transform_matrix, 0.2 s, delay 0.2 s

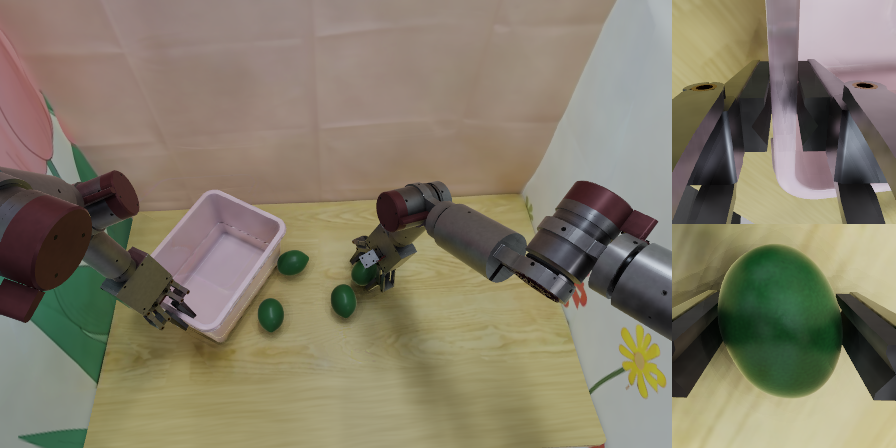R 512 -76 21, 14 29 -95, 89 39 25, 57. L 404 293 120, -3 -22 -98, 81 -57 10, 12. Camera 13 43 993, 55 -6 -83, -11 -99 0
right matrix: -0.437 0.889 0.140 0.512 0.877 0.386 0.286 -0.076 0.200 0.248 -0.948 0.021; gripper: 0.057
left matrix: 0.579 0.815 -0.029 0.404 0.791 -0.570 -0.220 0.293 -0.196 0.105 -0.975 0.120; gripper: 0.012

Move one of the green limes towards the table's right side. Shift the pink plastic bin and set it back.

right matrix: -0.436 0.889 0.139 0.512 0.878 0.386 0.284 -0.078 0.199 0.246 -0.949 0.022; gripper: 0.017
left matrix: 0.577 0.816 -0.028 0.405 0.792 -0.568 -0.221 0.293 -0.197 0.106 -0.975 0.120; gripper: 0.000
